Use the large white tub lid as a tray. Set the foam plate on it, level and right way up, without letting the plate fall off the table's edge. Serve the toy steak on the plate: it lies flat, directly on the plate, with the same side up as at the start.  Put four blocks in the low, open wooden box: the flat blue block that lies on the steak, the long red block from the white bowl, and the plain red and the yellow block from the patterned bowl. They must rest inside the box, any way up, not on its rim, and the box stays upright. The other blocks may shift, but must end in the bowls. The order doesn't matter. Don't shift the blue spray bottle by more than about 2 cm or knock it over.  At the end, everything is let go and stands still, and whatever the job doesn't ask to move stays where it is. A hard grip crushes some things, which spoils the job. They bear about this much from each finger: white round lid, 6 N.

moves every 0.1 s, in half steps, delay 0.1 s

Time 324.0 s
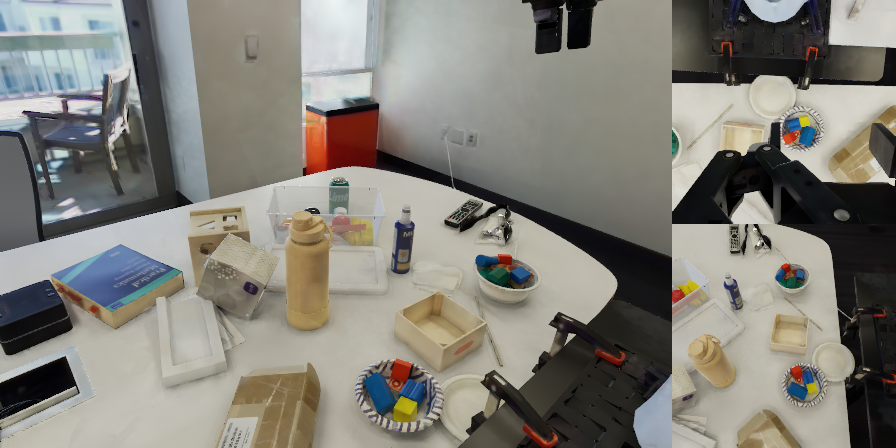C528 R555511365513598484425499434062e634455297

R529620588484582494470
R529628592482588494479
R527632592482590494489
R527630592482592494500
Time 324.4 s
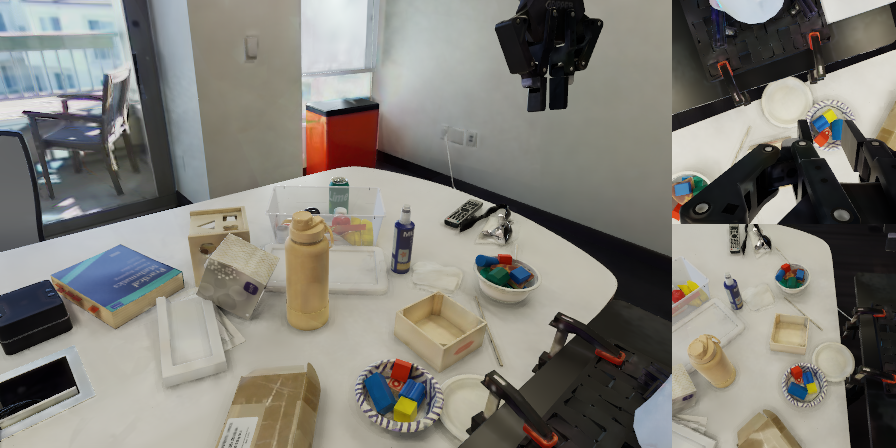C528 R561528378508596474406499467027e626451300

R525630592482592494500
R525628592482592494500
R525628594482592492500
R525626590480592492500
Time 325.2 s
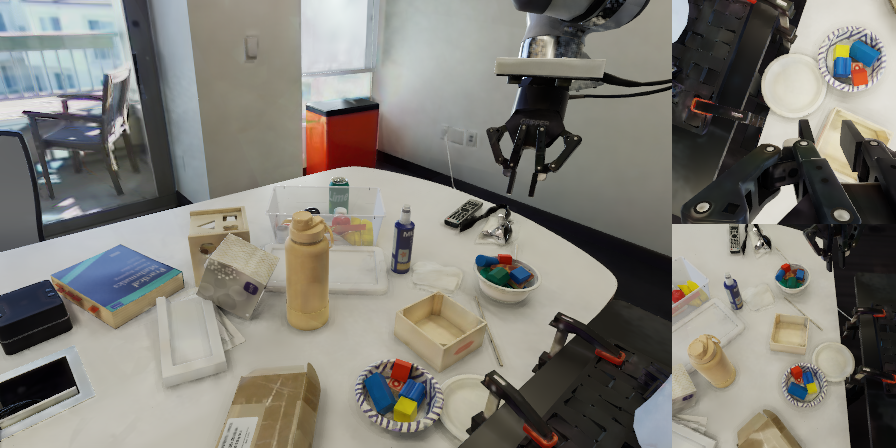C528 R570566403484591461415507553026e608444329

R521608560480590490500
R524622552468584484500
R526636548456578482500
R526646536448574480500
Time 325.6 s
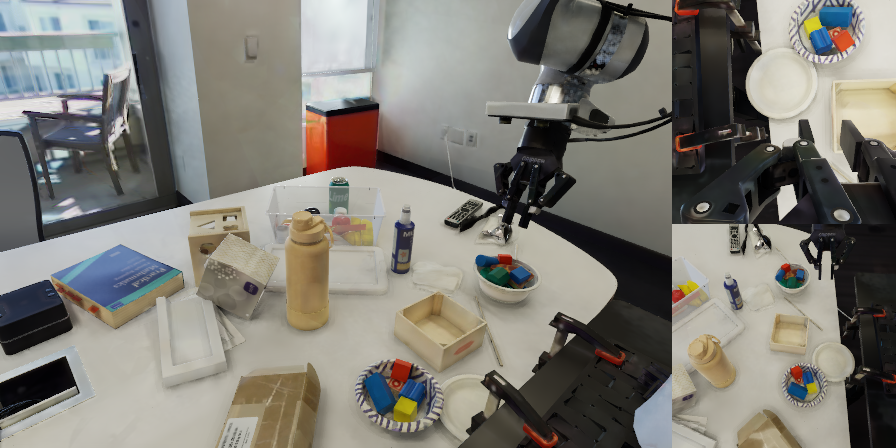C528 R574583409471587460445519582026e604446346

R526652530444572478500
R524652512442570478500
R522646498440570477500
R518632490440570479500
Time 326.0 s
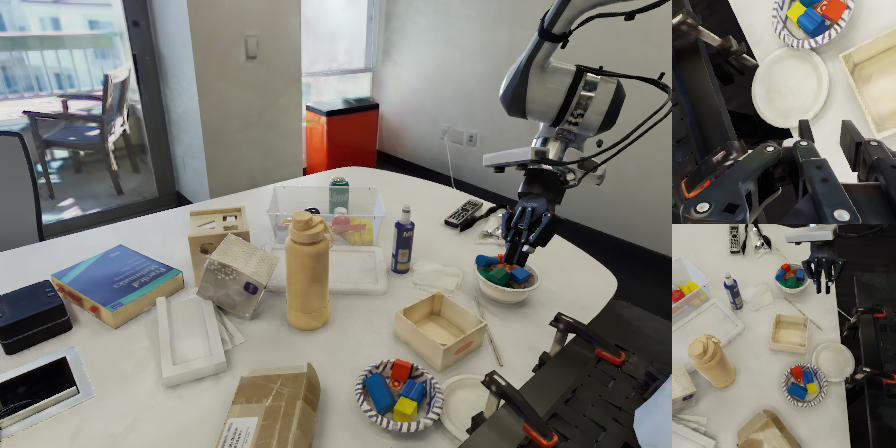C528 R578604410464579450479545587026e598456369

R514622488440570481500
R508600492446564484500
R502584494450558486500
R492586492464540490500
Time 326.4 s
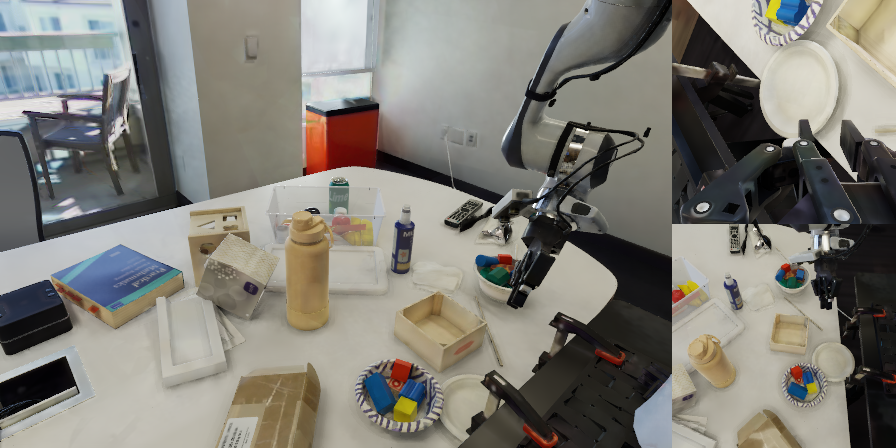C528 R581622405454568443512568572026e596471387

R484592488478524494500
R476590486488512498500
R468588486494508500500
R470570492
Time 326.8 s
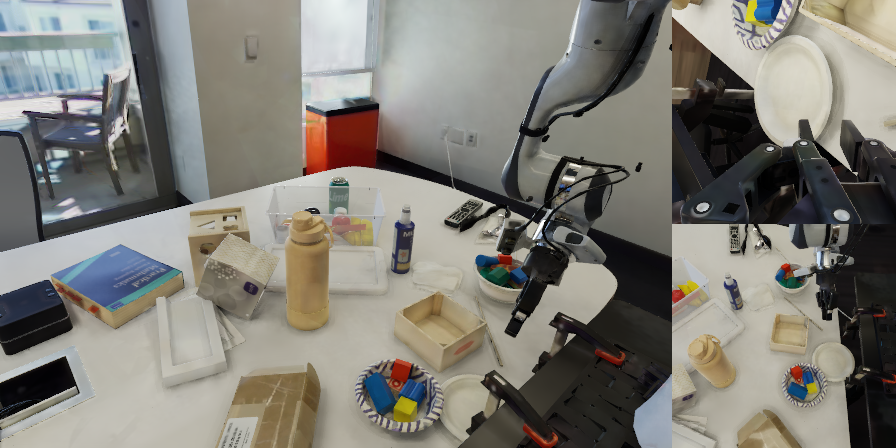C528 R580635401449563441523575562026e595482396

R474554498
R484530506
R490514512
R494506516
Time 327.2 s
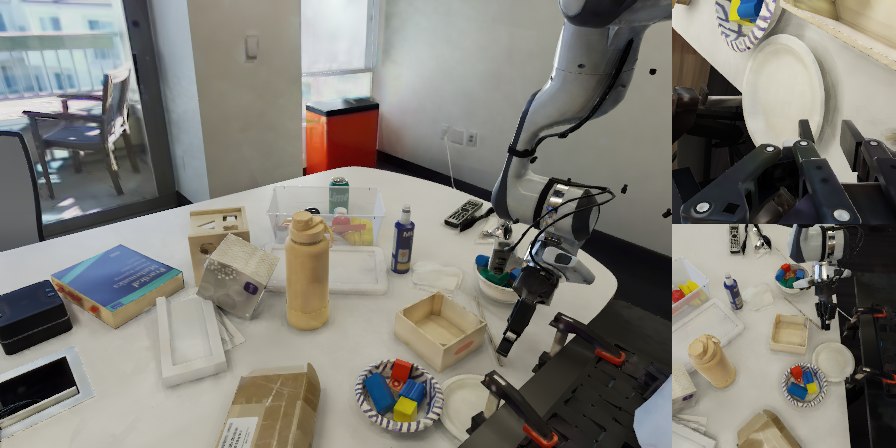C528 R577643399449562441524577560026e594489399

R494502516
R494502514
R496502510
R498502506
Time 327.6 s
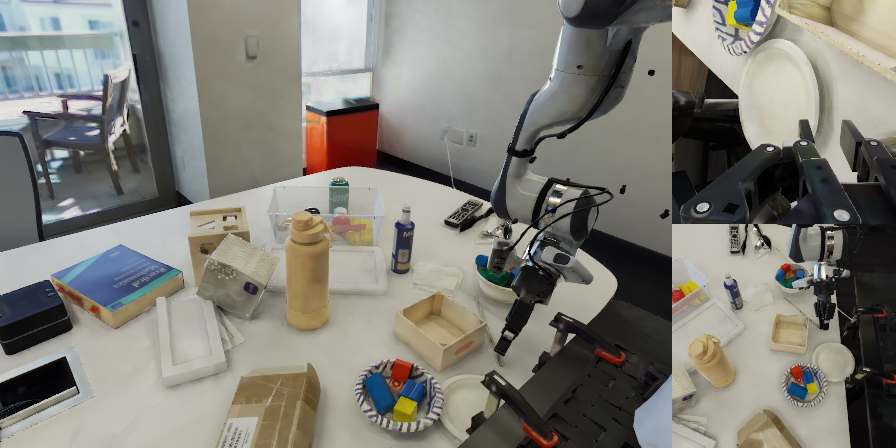C528 R577643400448563442524576561026e594489400

hold
hold
hold
hold
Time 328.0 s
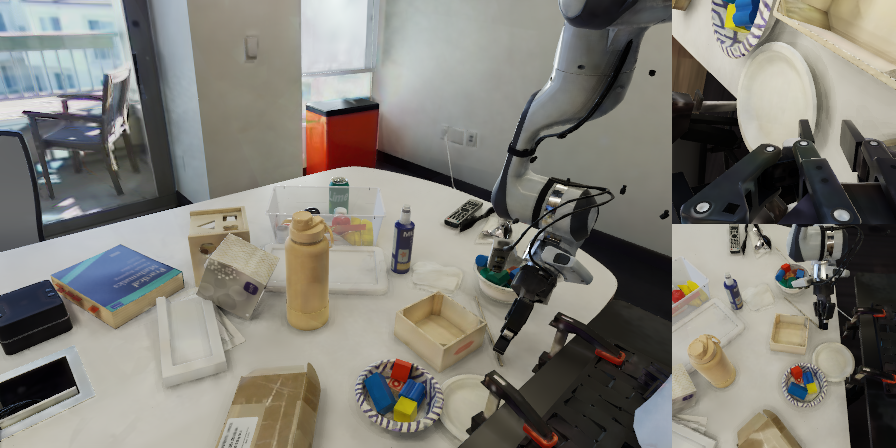C528 R577643401448563442524576561026e594489400

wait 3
R496502496
R492504492
R490506490
R488508488
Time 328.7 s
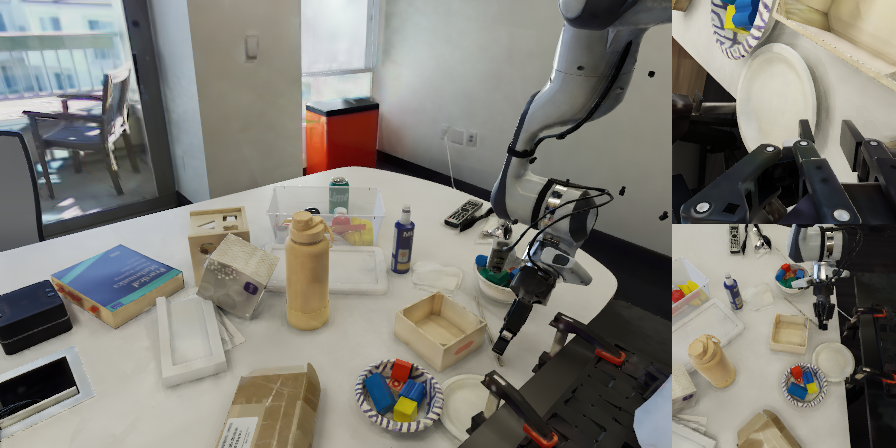C528 R576644400447563443524576561026e594490400

R488508486
R490508486500498500500
R490508484
R490508484
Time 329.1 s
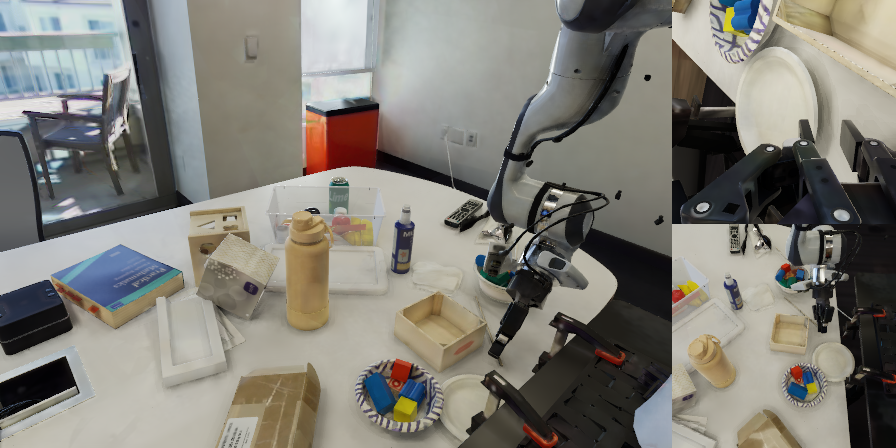C528 R574645399447562442523576561026e594491400

R490508484
R490508484
R490506482502498500500
R490506482
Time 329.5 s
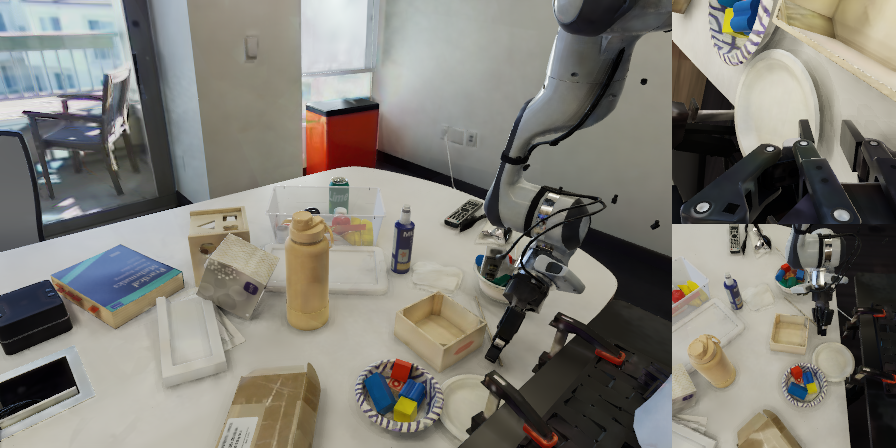C528 R572647398447562442523576561026e593492401

R490506480
R490506480
R490504480
R490506480
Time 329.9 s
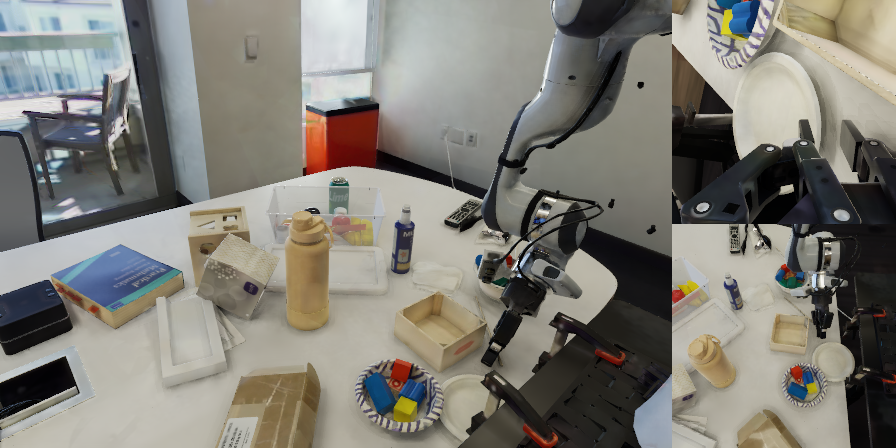C528 R570648397446562443522576562026e593493401

R490506478500496498500
R492506478
R492506478
R490506478
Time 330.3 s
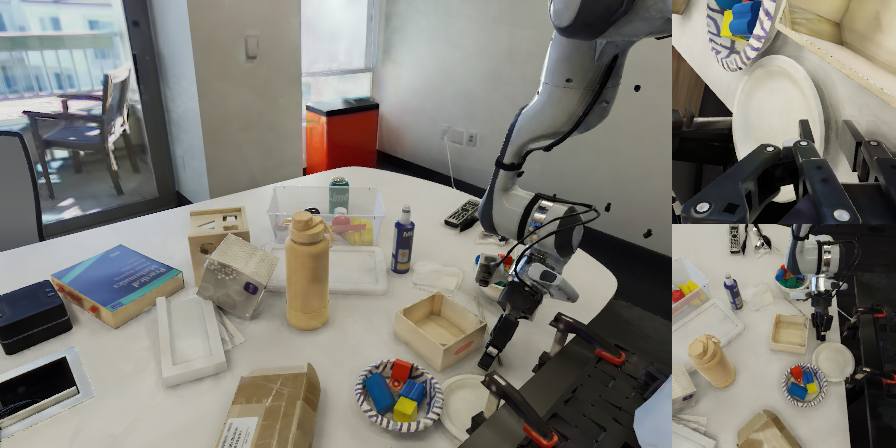C528 R569649396446562443522576562026e593493401

R492506480
R494508482
R498512484
R500514486
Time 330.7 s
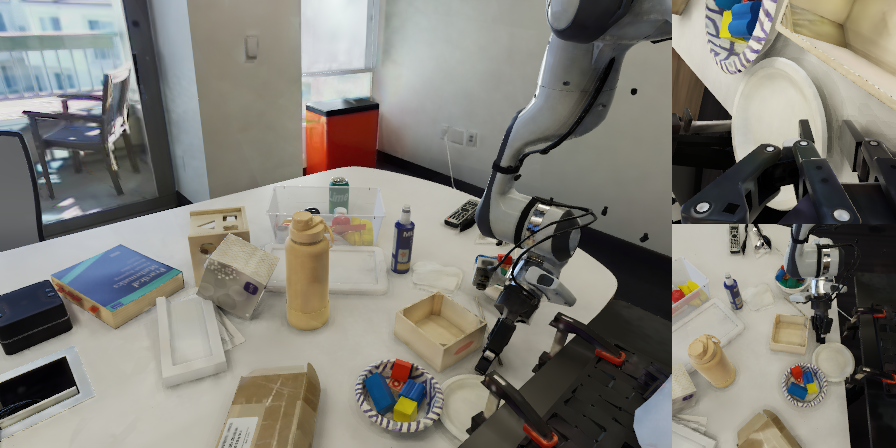C528 R567651395446562443521576562026e592494402

R502516488
R502518490
R500520494
R500500500500500500500
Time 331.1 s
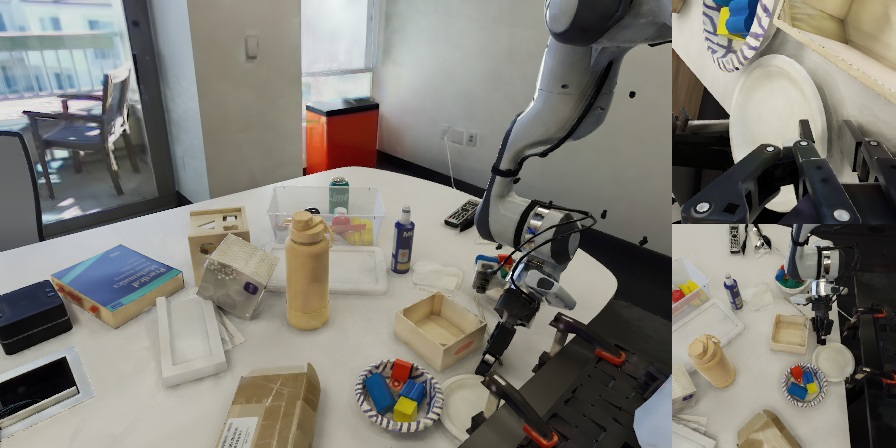C528 R567652394446562443522576562026e592495402

hold
R500498500
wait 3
R502496492500498498500
R502496486500496498500
R500496478500494496500
R498494472500494496500
R496494464500494496500
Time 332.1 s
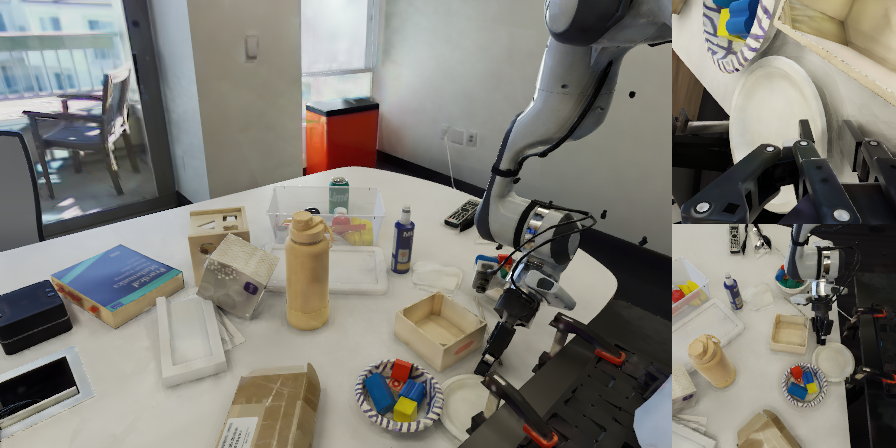C528 R567652393446562443521576562026e592495402

R494494460500494494500
R494494458500494494500
R494494458500494494500
R494494458500494494500
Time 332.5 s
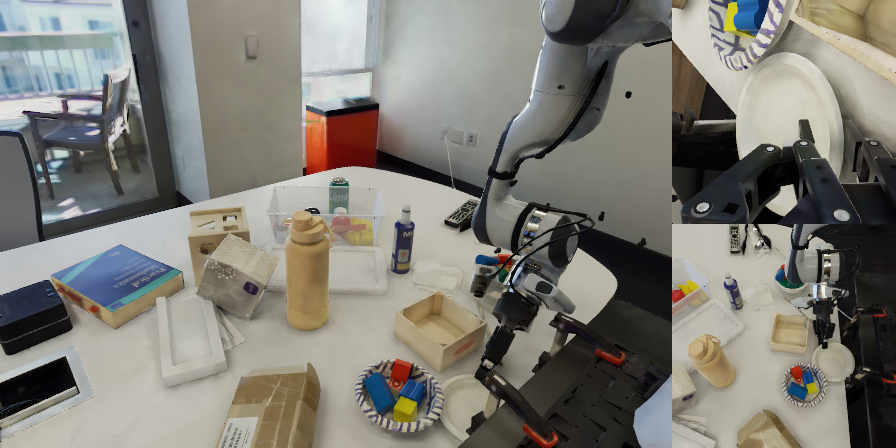C528 R566652390447561441520576561026e590495402

R494494458500494494500
R494494458500494492500
R494494458500494492500
R494494460500494492500
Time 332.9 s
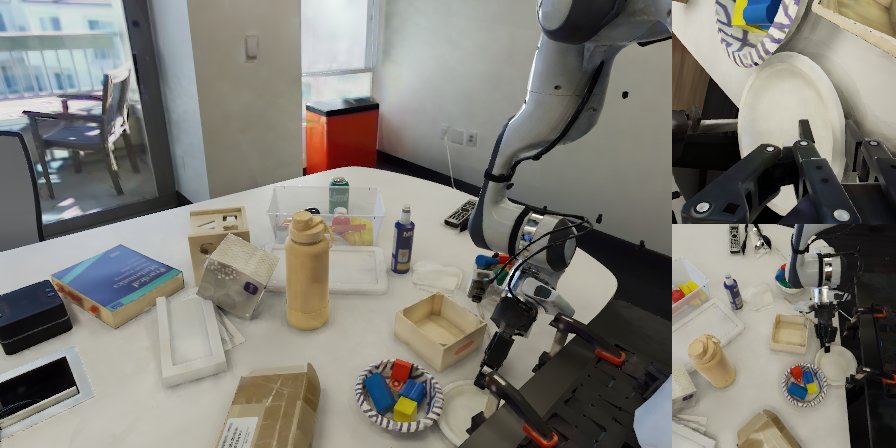C528 R564652386448561440520577561026e588495401

R496494462502494494500
R498494470502496494500
R502494478502496494500
R504494484502498494500
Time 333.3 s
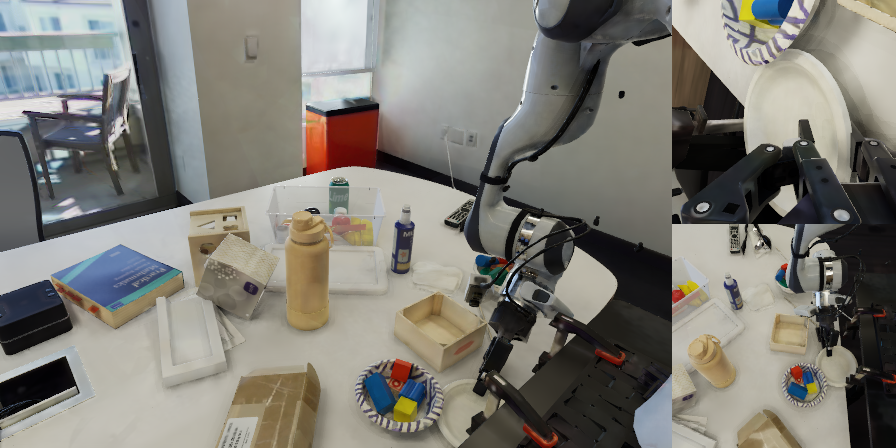C528 R563652382450561439520577561026e587494401

R506494486
R506494488
R506494488
R504494488
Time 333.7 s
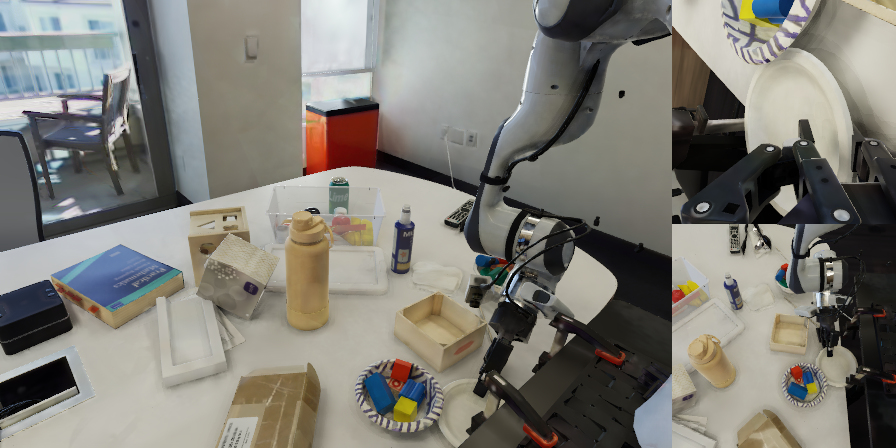C528 R563652382450562439521577561026e587494400

R502494492
R500494496
R500492498
R498492500
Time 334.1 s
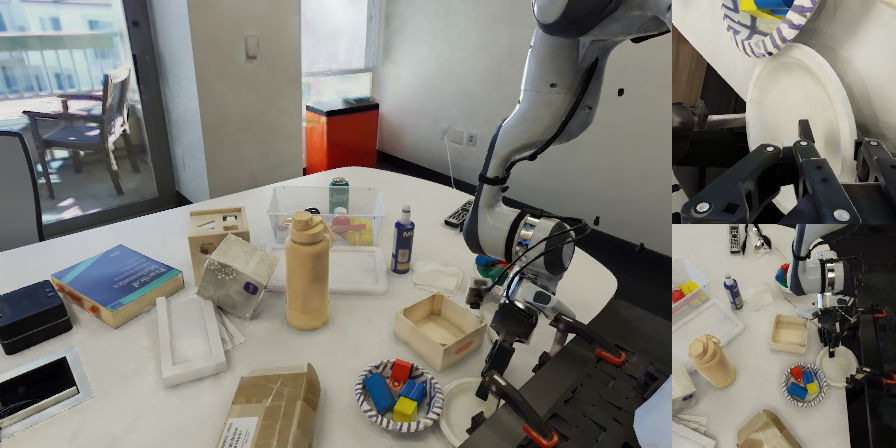C528 R564652380452563439521576562026e586493400

R498492502
R498494504
R500496504
hold
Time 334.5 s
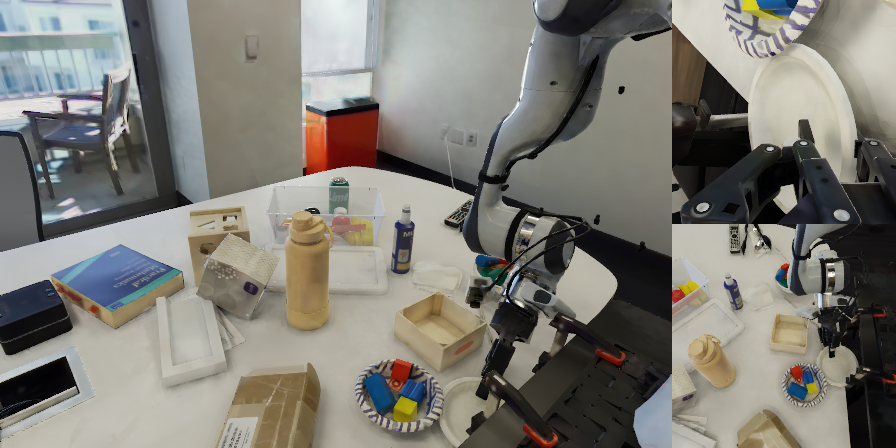C528 R564651380452563439521575562026e586492399

hold
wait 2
R502498500490504502491
R502498502484508502491
R504498504476512502486
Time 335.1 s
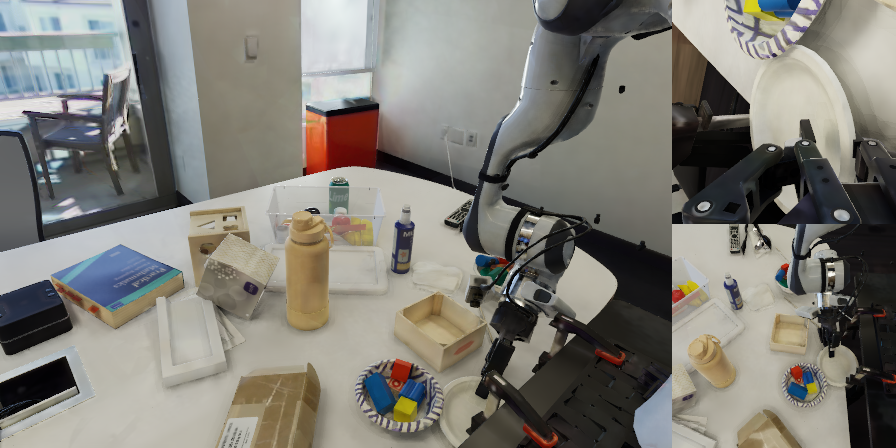C528 R563650380451563439521576561021e586492399

R508502510472514502494
R510506510472512502495
R514512508474510502500
R516514504476506500500
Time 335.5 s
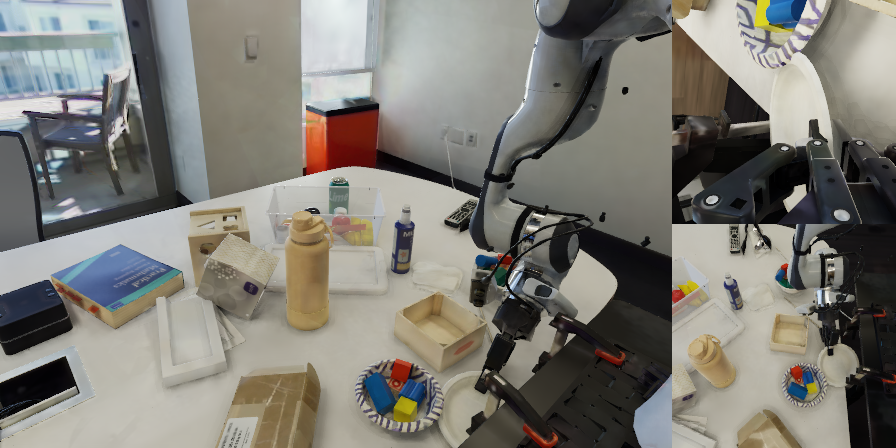C528 R563648381446556437525582552011e587493400

R516516502480504500500
R518514502482500500500
R518510502484498502500
R522508504486498502500
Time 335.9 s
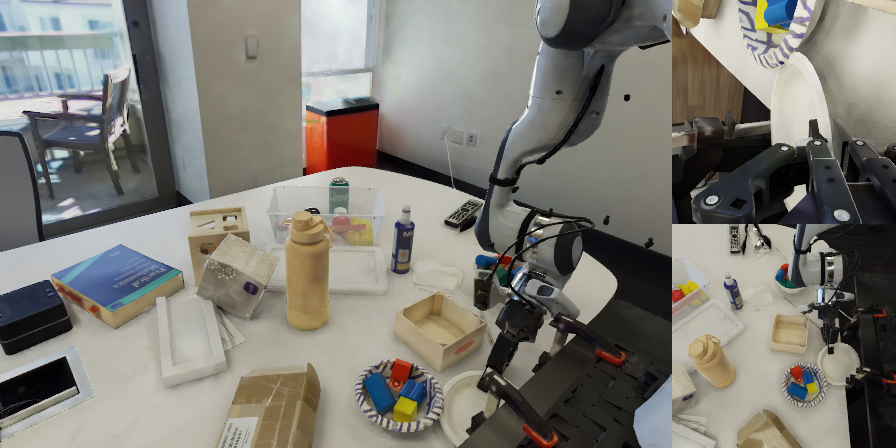C528 R564648381444551435526586545011e589496402

R524508506486498502500
R526506508488496502500
R526504510490494502500
R526502512492494502500
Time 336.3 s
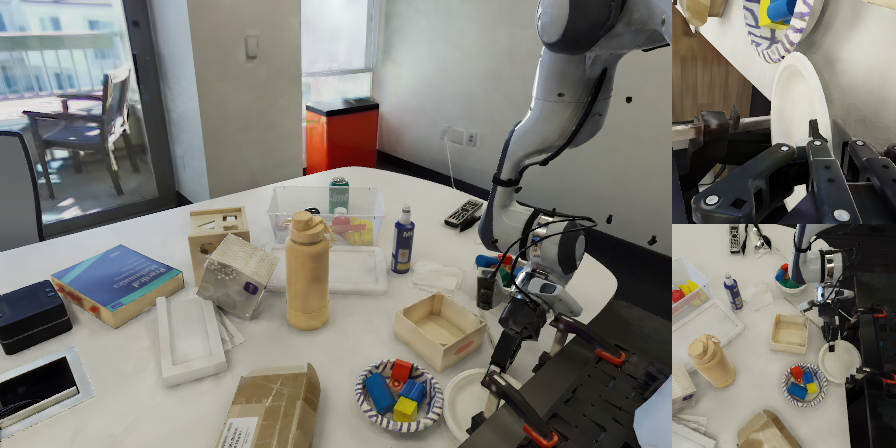C528 R566647382444548433525587542011e590497403

R526502514494492502500
R524500516494492502500
R524500516494492504500
R520502512494494502500
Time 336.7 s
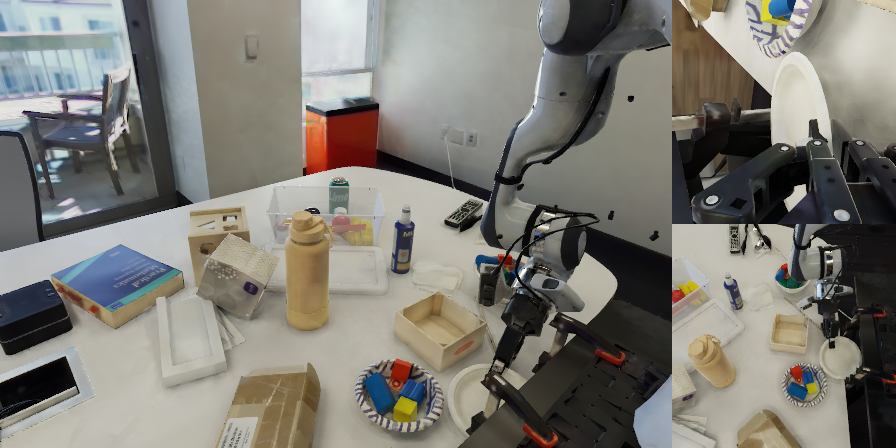C528 R568646384445548432523588542011e591497403

R516504506494496502500
R514506502494498500500
R514508500494498500500
R514508500494496500500
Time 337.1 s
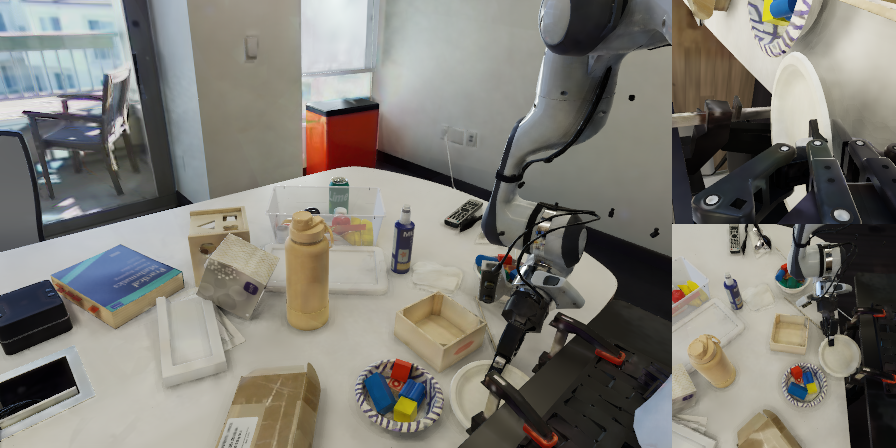C528 R569645385445547431522588543011e591497403

R512508500494496500500
R510508500494498500500
R506510500
R502508500
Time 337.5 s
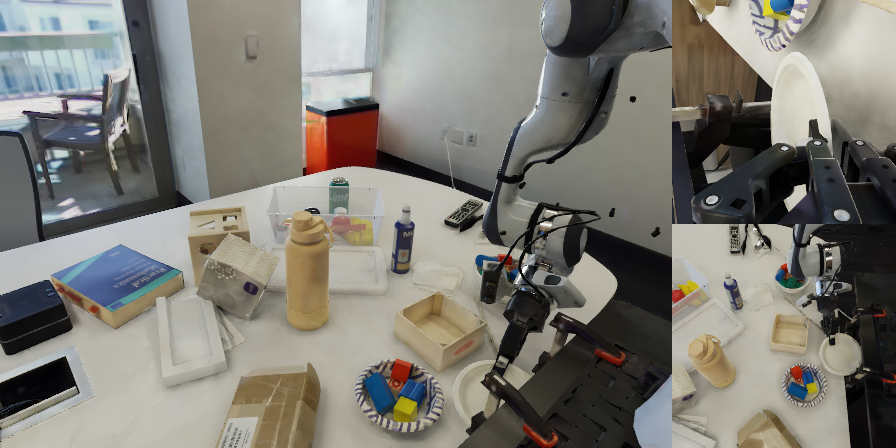C528 R571645385446546430522588541011e592498403

R498506500
R496502500
R494498500
R496496500
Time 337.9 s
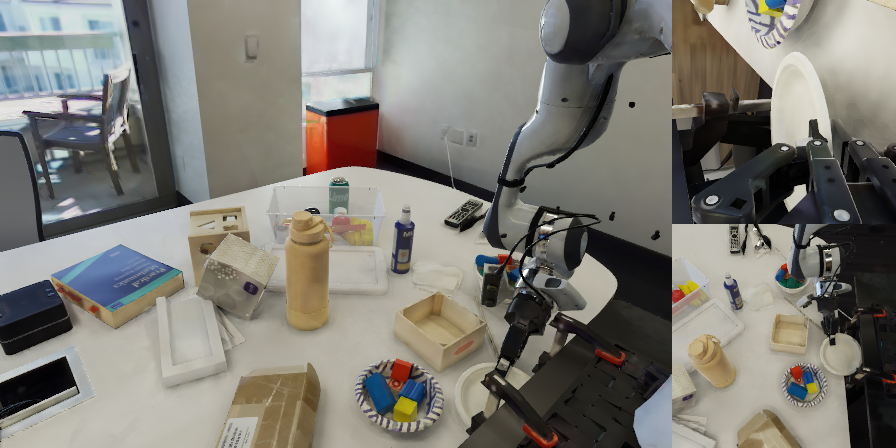C528 R571646385446545429521589540011e592500404

R496496500
R498496500
hold
hold
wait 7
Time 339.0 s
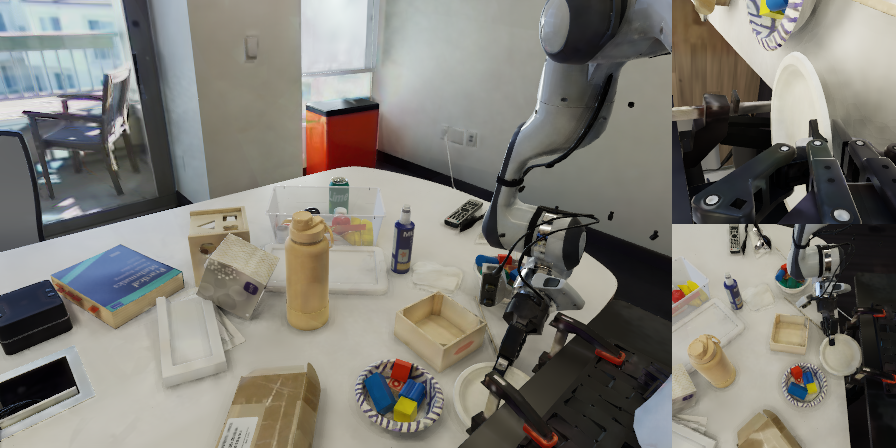C528 R571646385446545429521589540011e592500404

hold
R502498496
R502500496
R502500496
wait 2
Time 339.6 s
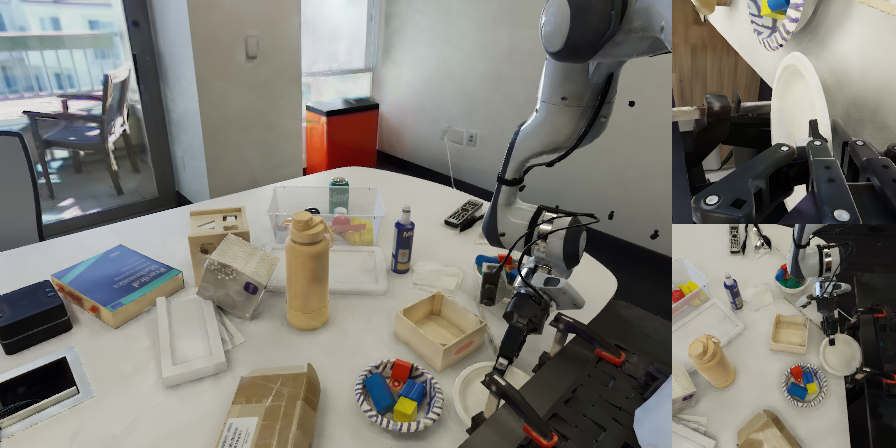C528 R570646385446545429521589540011e592500404

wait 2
R496488506
R492476510
R488464514
R482454516
R476444518
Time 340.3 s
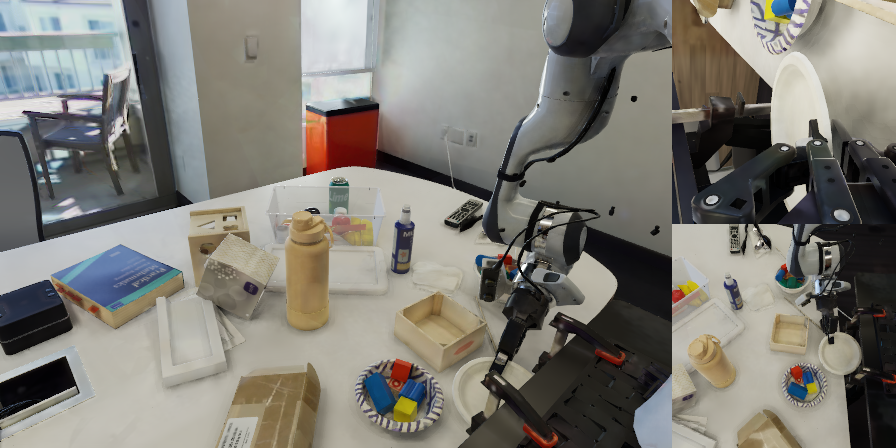C528 R570644387446546430522589541011e593497403

R472440520
R470440526498502500500
R468442532498506500500
R462442548498512500500
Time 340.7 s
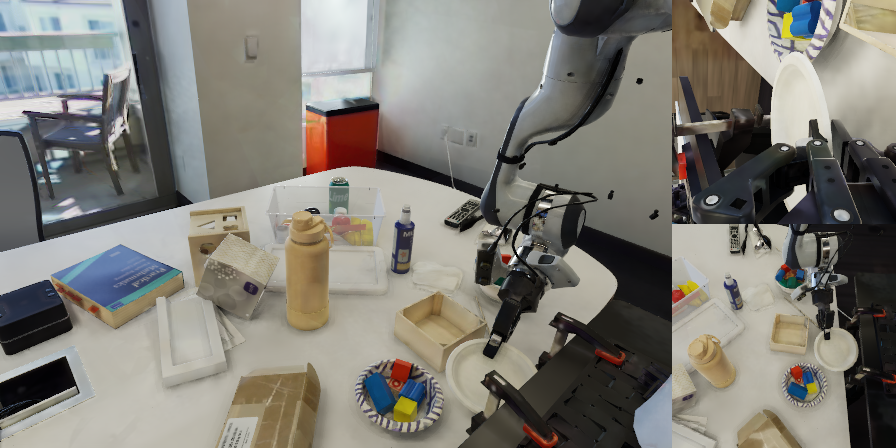C528 R567636391445546430522588541011e592491400

R455444562498518500500
R449450572498530502500
R445458582498540502500
R441466600498560504500
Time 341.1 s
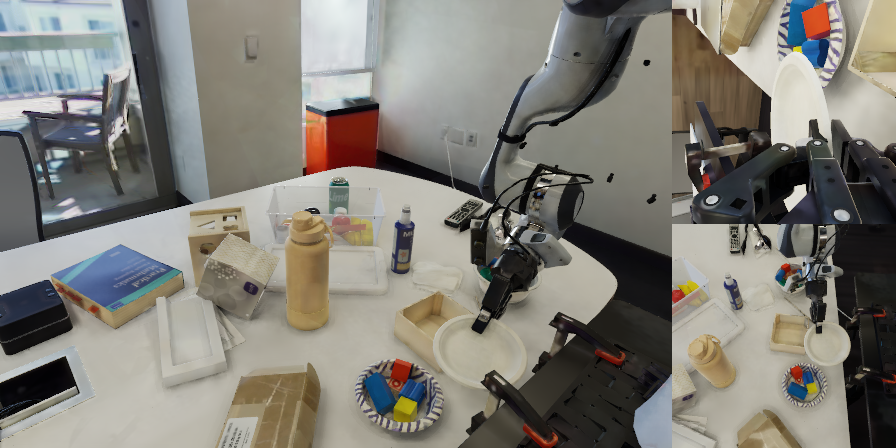C528 R562629399440547435527588539011e593486398

R439472613498576504500
R439476623498588504500
R439480627500594504500
R439486621500594502500
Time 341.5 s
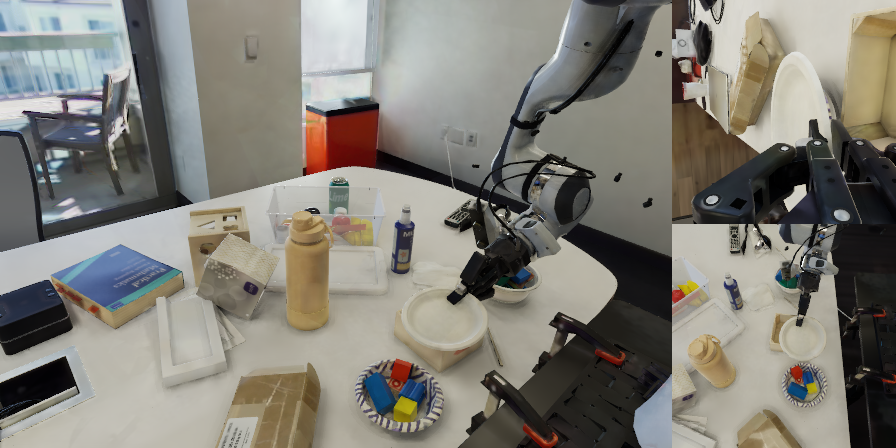C528 R553625415421546460538588528011e596483396

R437488615500594500500
R437494607498594498500
R437498603498592496500
R437508599498584496500
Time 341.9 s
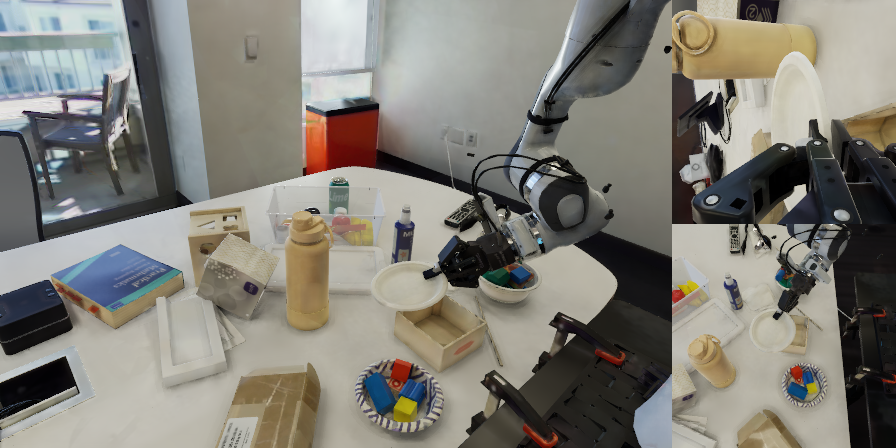C528 R543624433411546502546589507011e597480395

R439516597500576496500
R433530601502566494500
R427544605502560494500
R423558609502556492500
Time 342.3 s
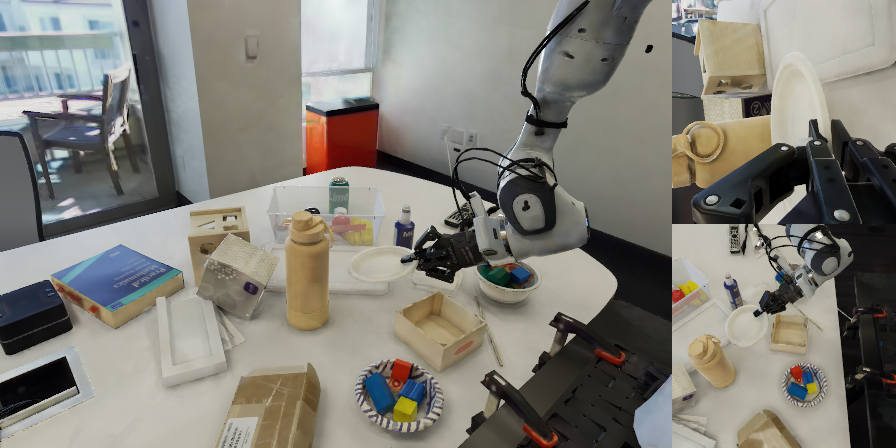C528 R534624447419547535545588486011e593479394

R421572613502554492500
R433584609502540492500
R443590606500526492500
R457592608500516492500
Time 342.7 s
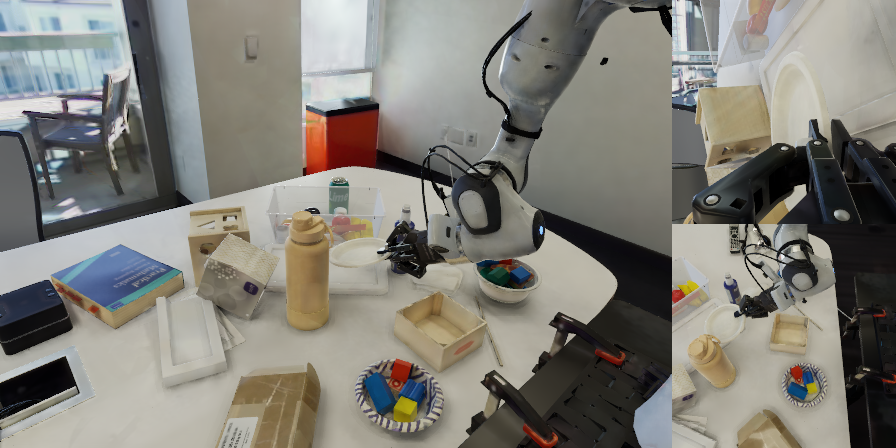C528 R523628460430548553542588475011e585485395

R467592610500514490500
R473586598500512492500
R473582582498512492500
R476580558496508494500
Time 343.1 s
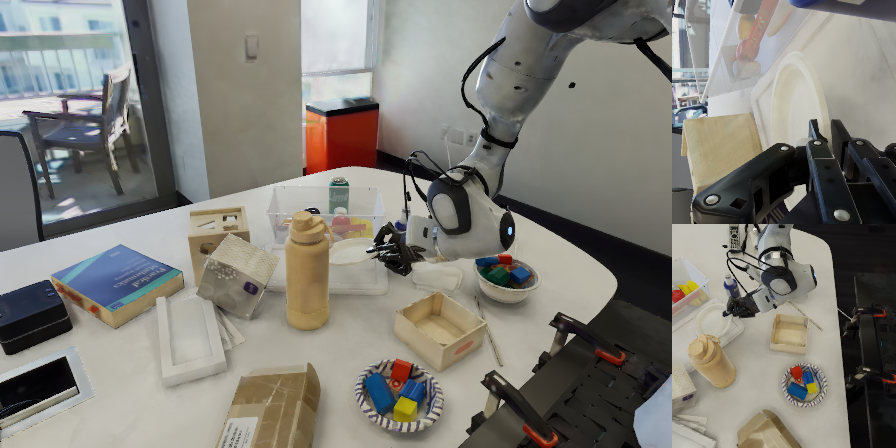C528 R519635473435550557543586474011e581495399

R478578542496506492500e478584520
R480572530496506494512
R482566524496504494512
R486554520498504496510
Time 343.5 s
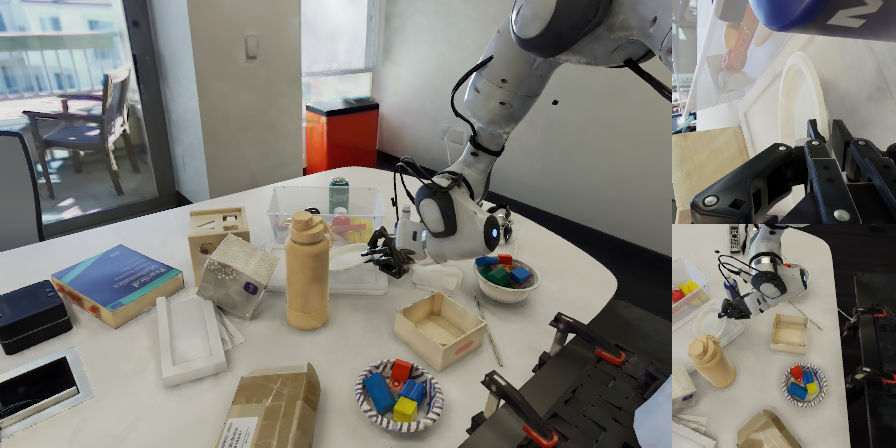C528 R517641478437552557545585472018e580502401

R490544516
R492538512
R492534508
R504532500
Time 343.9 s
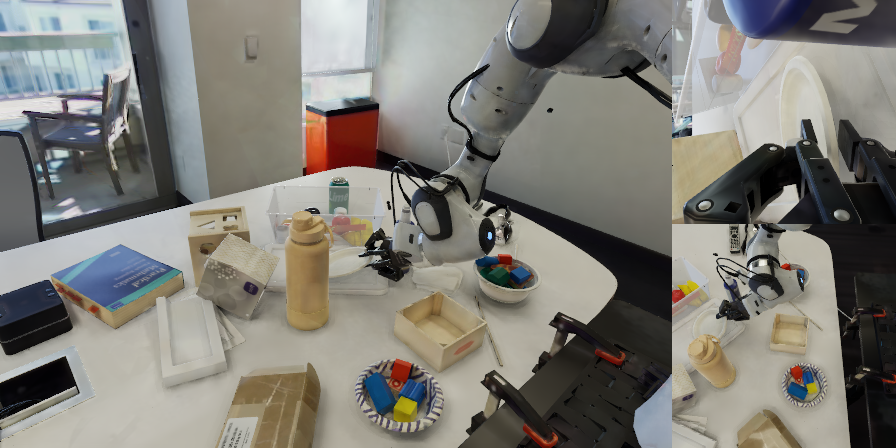C528 R516644479437553557545585471023e579505402

R516528492
R528520488498502496500
R538510486
R546502484494502488500
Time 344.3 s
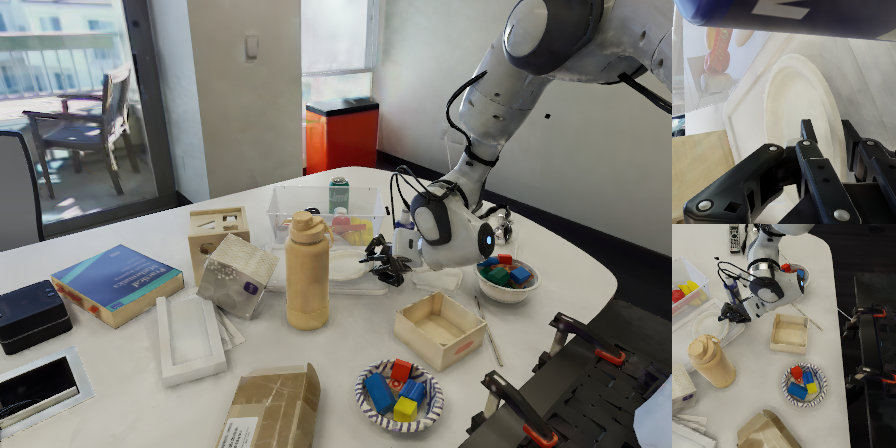C528 R517647478438554556546584470023e579507402

R550498480490500482500
R544490482490498482500
R536482484490498484500
R524482486494498490500
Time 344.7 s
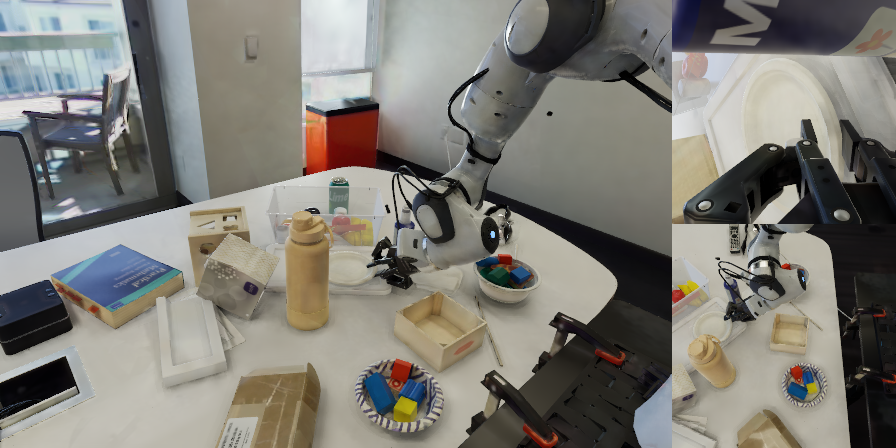C528 R522649476442561554551579465023e579506402

R516484486496498494500
R510488486
R508490486
R506490486
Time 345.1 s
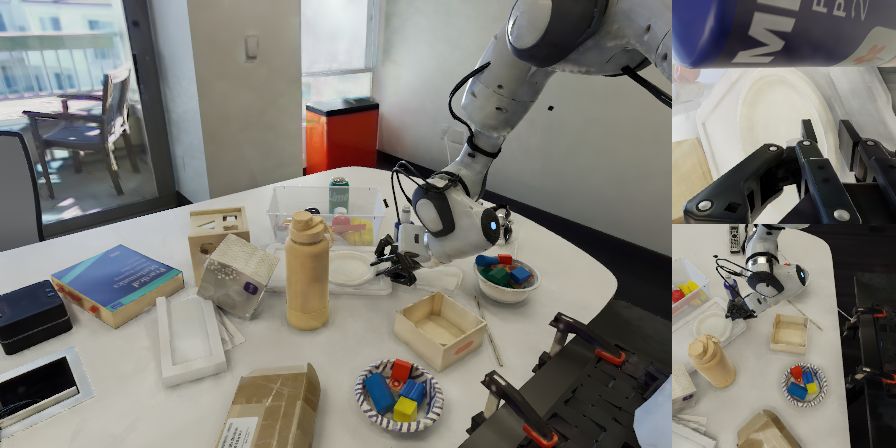C528 R524649476445564553554576464023e579504402

R506490486
R506488490
R504490494
R502492498
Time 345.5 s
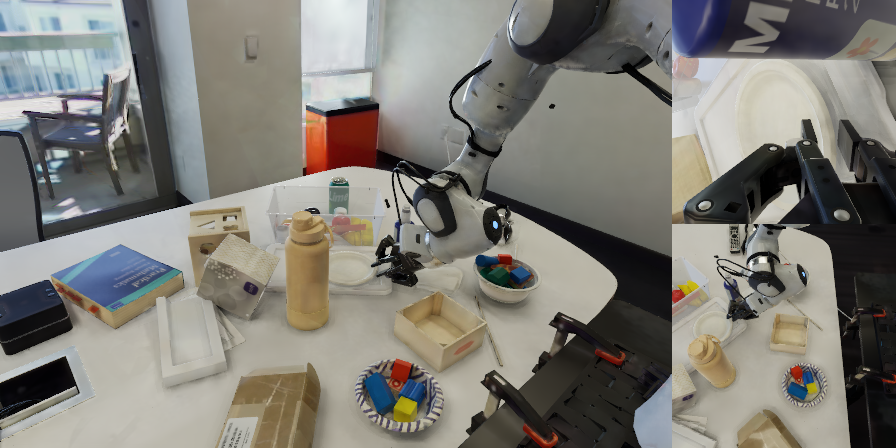C528 R524648475445565552554576464023e579503402

R500496500
hold
hold
R498504502
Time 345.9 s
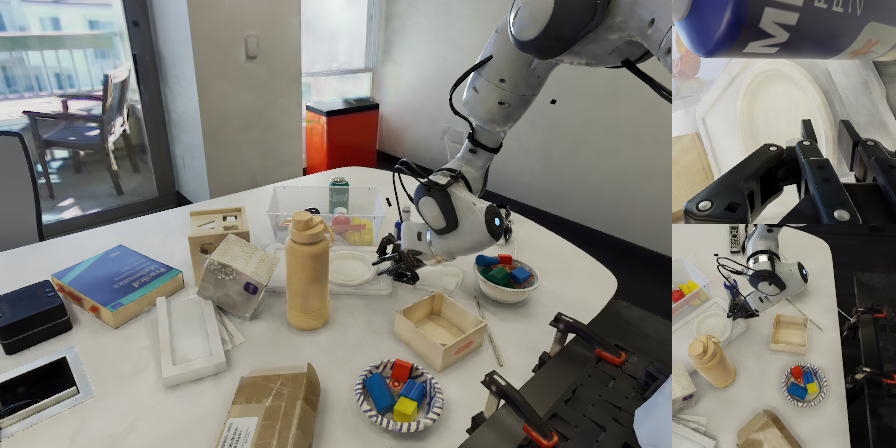C528 R525647475445565552555575464023e579502401

hold
hold
hold
hold
R500504500
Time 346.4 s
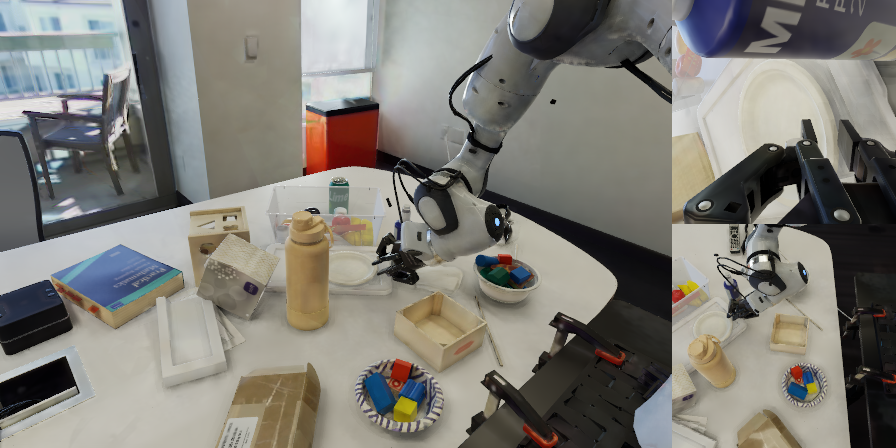C528 R525647475444565552555576464023e579502401

R500504500
R500504500
R500504500
R500504500
R500504502
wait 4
R502482496
R506464490
R514444476502494498500
R522424464502490494500
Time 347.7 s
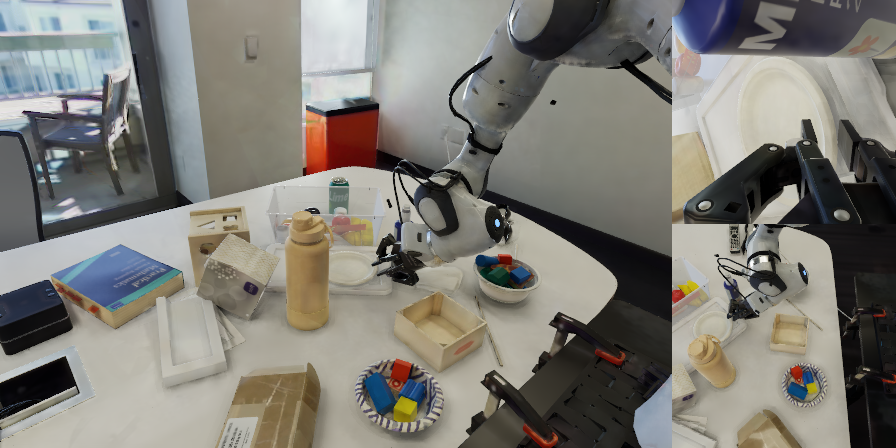C528 R525647474444565552554576464023e579501401

R538396444506480490500
R553376428508474486500
R571366419508468484500
R585362415510466482500
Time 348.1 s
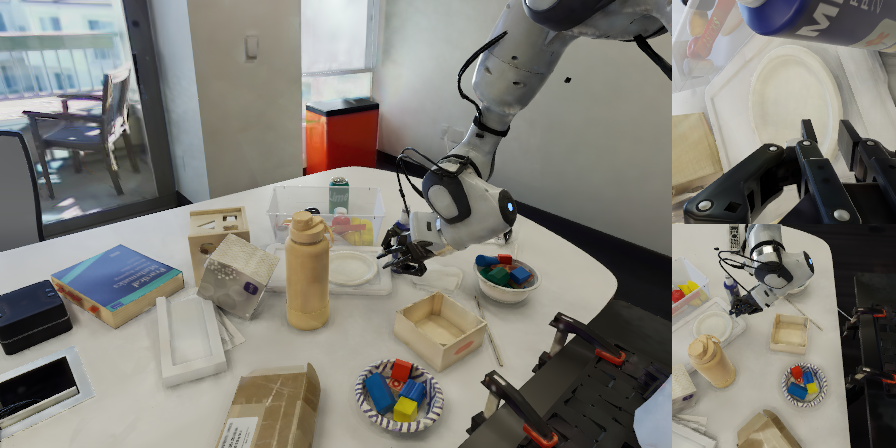C528 R528637469442566548560574471023e582491397

R587380425514454476530
R585400437518444472530
R584422451520432468527
R586438463522426466518
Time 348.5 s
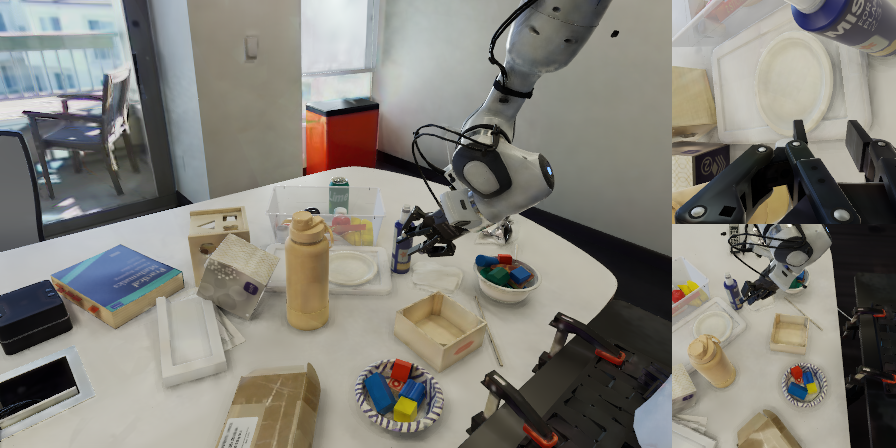C528 R539623462439569538573568492039e588476390

R592448473524424466509
R594454479524424466500
R592456483524424468500
R588458483524422468500
